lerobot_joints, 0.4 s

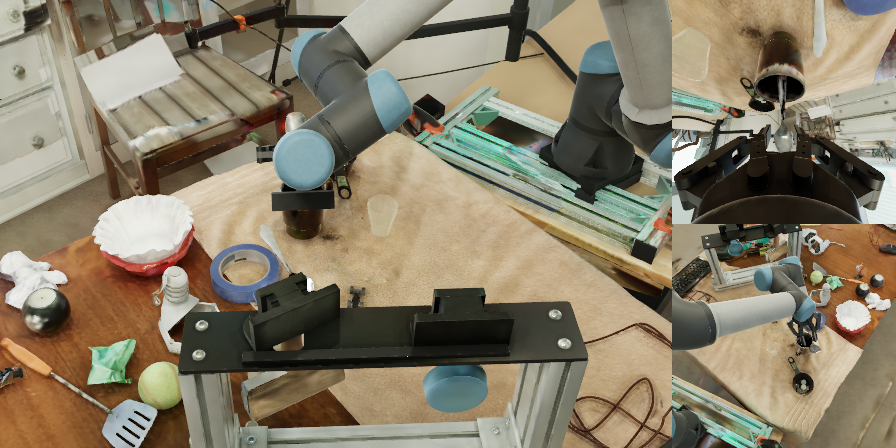R joints -190 -60 91 -94 -141 -57, 552 -157 145, -41 -72 -56, 87 -50 0, 36. Camera 1086 731 910, -42 -62 -67, -83 56 0
{"j1.pos": -190.0, "j2.pos": -59.6, "j3.pos": 90.6, "j4.pos": -94.4, "j5.pos": -141.2, "j6.pos": -56.8, "grip.pos": 42}

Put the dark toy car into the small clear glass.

{"j1.pos": -188.1, "j2.pos": -59.2, "j3.pos": 86.4, "j4.pos": -88.4, "j5.pos": -140.1, "j6.pos": -54.3, "grip.pos": 44}
